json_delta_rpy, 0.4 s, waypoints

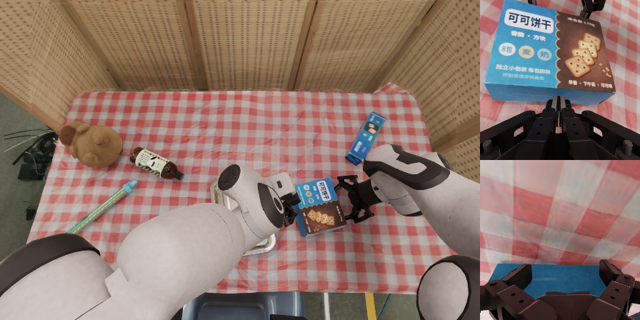R 467 -355 18, -16 49 -85, -95 -33 -1, 85. L 422 -195 53, -6 -60 -80, -91 -29 29, 2. Camera 267 -36 884, 36 2 -93, 8 -100 0

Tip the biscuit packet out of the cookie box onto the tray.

{"right": {"position": {"x": -3.6, "y": 11.6, "z": 13.3}, "rotation": {"roll": 0.9, "pitch": 1.2, "yaw": 0.5}, "grip": 0.99}, "left": {"position": {"x": -2.8, "y": -7.2, "z": -2.7}, "rotation": {"roll": -0.8, "pitch": 2.2, "yaw": 0.0}, "grip": 0.00}}
